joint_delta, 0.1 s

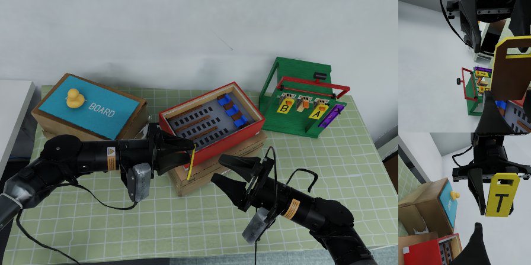R joints 8 56 -29 -78 -61 -6, 214 -86 353, 44 90 -2, 31 -14 94, 51. L joints -25 78 -56 87 -54 4, 250 -15 355, 18 -97 -16, -27 11 -96, 33. Camera 5 2 849, 51 -7 -86, 1 -100 9

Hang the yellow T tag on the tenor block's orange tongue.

R512490497491508495501 L500500500500500500493
